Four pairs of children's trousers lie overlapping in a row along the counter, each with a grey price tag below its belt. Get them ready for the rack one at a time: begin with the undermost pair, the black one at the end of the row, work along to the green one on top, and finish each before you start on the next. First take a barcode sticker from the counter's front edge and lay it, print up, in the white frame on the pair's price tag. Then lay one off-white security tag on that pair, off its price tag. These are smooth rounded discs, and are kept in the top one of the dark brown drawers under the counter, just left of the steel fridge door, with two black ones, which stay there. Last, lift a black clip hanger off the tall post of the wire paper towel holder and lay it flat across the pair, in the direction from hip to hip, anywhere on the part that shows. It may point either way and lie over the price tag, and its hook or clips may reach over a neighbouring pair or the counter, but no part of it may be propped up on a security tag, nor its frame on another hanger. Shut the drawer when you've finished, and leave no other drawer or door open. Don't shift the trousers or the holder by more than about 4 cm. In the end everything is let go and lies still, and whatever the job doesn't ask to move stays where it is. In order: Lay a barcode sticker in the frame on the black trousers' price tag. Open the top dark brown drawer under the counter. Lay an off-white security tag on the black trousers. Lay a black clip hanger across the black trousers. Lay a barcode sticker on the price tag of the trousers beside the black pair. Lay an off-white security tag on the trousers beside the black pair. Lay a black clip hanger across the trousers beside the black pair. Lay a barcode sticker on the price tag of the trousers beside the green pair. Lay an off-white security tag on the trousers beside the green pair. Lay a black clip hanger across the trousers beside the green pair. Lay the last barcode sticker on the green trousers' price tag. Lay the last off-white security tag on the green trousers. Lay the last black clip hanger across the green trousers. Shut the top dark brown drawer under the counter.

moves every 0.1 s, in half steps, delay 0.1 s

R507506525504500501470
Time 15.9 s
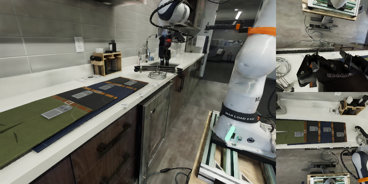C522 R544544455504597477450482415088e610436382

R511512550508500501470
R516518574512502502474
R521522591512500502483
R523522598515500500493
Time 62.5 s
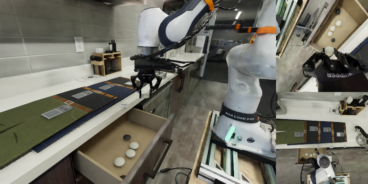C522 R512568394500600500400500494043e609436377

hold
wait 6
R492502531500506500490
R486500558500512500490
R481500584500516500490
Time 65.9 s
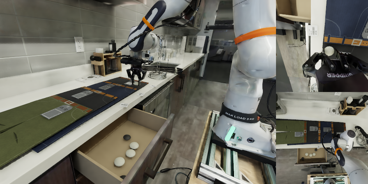C522 R501579468502600500410502544043e572448399

R477518507
R477508507
R479506506
R482508505
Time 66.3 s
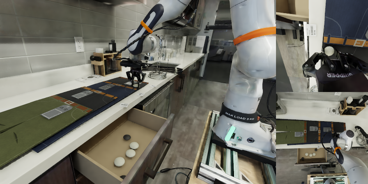C522 R500581469502600500410502544043e570450400

R482510503
R484510503499502504514
R489510503499502502514
R495506503500500500514
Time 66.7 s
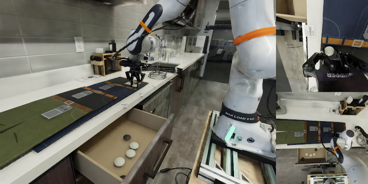C522 R498582469500600500410500544047e569450400

R497504503500500500506
R499500502
hold
hold
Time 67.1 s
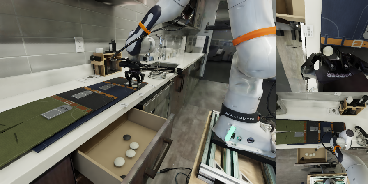C522 R497583470500600500410500544057e568451400

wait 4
R503464499
R503430499
R508402507
R520384515
R525410512
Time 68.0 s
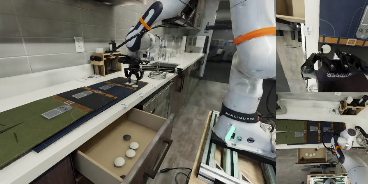C522 R496575471498600500410498545057e570449399

R529444509
R525476502502498492500
R524494497501498492500
R522500497501498492500
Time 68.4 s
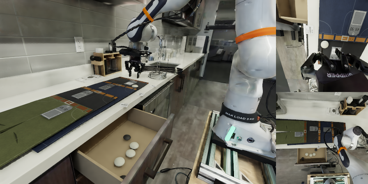C522 R497566473496600500411497545057e575446398

R520500496501498492500
R518498497502500494500
R511498497
R508496496
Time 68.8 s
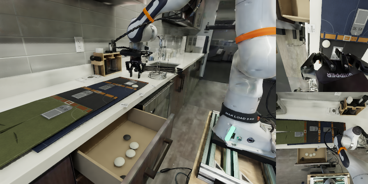C522 R499566473499600500410499543057e575446398

R504496493
R502496492
R500498494
hold
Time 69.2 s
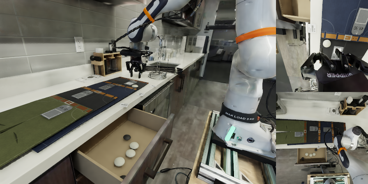C522 R499566472500600500410500544057e575446397

hold
hold
hold
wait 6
R523488514503488499489
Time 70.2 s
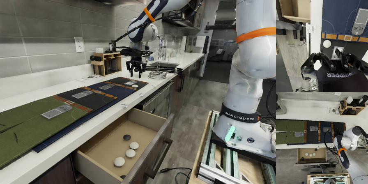C522 R499566472500600500411500545057e576446397

R547476525506478500489
R567466534506468500493
R581458536508462502500
R585456537508460502500
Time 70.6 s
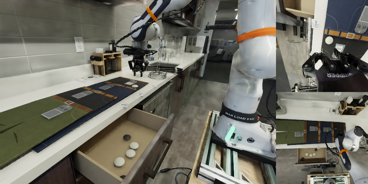C522 R505564476502600503407500537046e579444397

R583456535507458504500
R582456532507458504500
R580458532508458502500
R580458532510458503500
